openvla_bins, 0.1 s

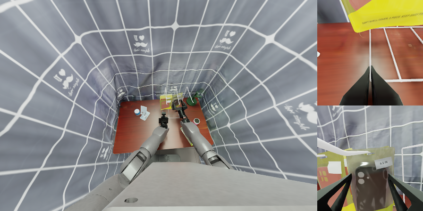R 186 -36 884, -30 -92 23, 94 -24 26, 88. L 52 127 1034, 0 -43 90, 100 -1 0, 4. Base. Camera 973, 0 -50 -87

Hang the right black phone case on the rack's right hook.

129 128 129 127 128 128 250 128 128 128 128 128 128 0 128 128 128
